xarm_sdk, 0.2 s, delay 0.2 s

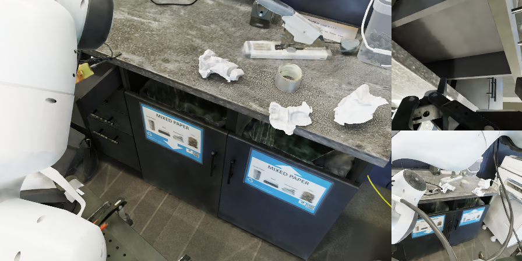R 364 625 50, 28 61 -74, -96 24 -17, 88. Camera 50 -275 726, 47 44 -76, 68 -73 0
arm.set_servo_cartesian([364.0, 624.9, 49.7, -167.0, 40.7, -95.4])
arm.set_gripper_position(845)

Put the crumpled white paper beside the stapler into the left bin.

arm.set_servo_cartesian([371.9, 629.5, 54.2, -166.1, 41.3, -95.7])
arm.set_gripper_position(846)
